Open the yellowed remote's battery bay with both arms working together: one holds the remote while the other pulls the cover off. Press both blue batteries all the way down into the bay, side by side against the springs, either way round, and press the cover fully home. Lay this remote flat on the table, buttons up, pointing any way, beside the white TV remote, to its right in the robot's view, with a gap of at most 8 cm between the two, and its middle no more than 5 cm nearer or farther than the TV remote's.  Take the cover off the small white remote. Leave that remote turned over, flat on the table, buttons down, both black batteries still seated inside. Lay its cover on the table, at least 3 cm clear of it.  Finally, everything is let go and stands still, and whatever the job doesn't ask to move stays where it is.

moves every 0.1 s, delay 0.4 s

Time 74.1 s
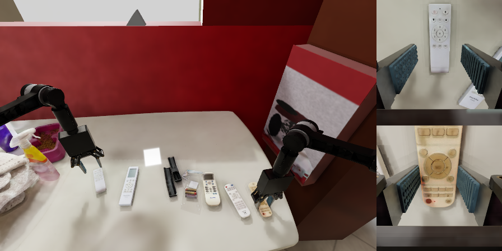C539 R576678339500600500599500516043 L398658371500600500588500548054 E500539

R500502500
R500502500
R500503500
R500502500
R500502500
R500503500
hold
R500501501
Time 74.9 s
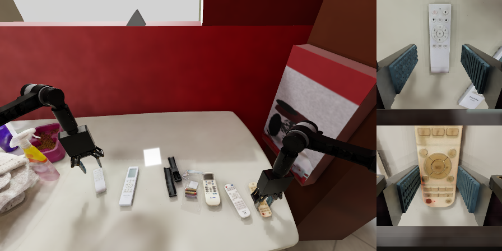C539 R576678339500600500599500516043 L398658371500600500588500548054 E500539

R500500500
hold
R500499500
R500499500
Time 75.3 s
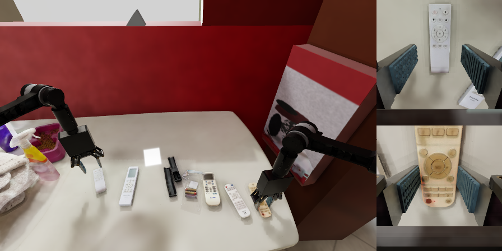C539 R575679339500600500599500516043 L398658371500600500588500548054 E500539

hold
R500499500500500500516
R500500500500500500516
R500500500500500500515
R500499500500500500508
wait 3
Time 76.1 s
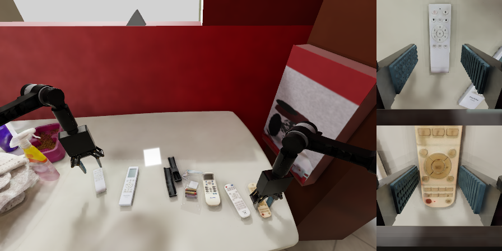C539 R575679339500600500599500516056 L398658371500600500588500548054 E500539

R500478500
R500456500
R501461502
R500475502
R500489500
R500496500
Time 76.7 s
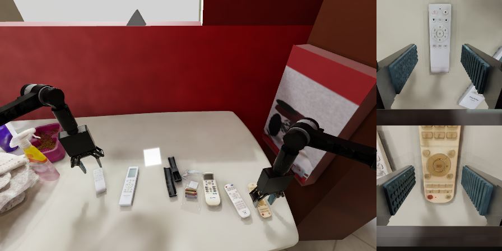C539 R575670339500600500599500517056 L398658371500600500588500548054 E500539

hold
hold
hold
L501525499
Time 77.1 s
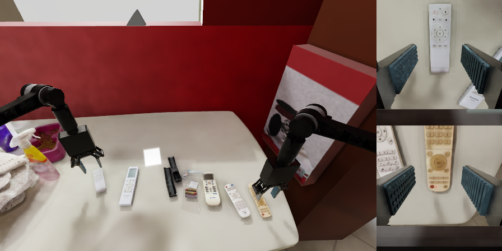C539 R575664340500600501599500516056 L398658371500600500588500548054 E500539

L503549498
L502548497
L501536499
L500522500
L500513499
L500506499
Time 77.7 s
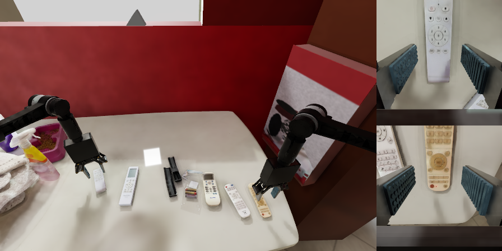C539 R575664340500600500599500516056 L398673371500600500588500548054 E500539

L500503500
L500501500500500500460
L500501500500500500460
L500500500500500500460
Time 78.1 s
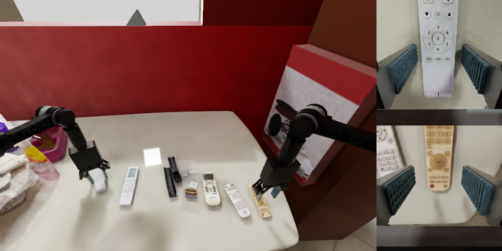C539 R575664340500600500599500516056 L398679371500600500588500548054 E500539

L501500500500500500461
L500500500500500500461
L500500500500500500461
hold
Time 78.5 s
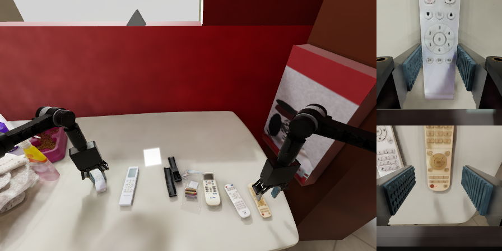C539 R575664340500600500599500516056 L398679371500600500588500548040 E500539

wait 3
R491486497498509506506 L500483500500499498490
R482471495495519513506 L501465500500499497490
R475456494493526519505 L513454496499495490490
R469448492492531523500 L526452490498492484490
R468446492490532523500 L537455485497490480490
R469445492488532523500 L546459482497488477490
